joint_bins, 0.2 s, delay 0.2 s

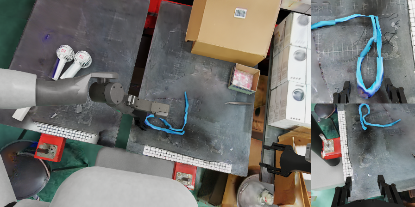R joints 75 108 -99 -97 49 -21 77, 228 -377 162, 12 76 -64, 99 -16 0, 47. L joints -76 41 105 -111 -53 37 -20, 308 -12 27, -1 -53 -85, -100 4 -1, 61. Camera 133 10 867, 27 -4 -96, 17 -98 9

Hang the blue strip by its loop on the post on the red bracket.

128 128 128 128 128 128 128 167 129 128 128 128 128 127 128 69
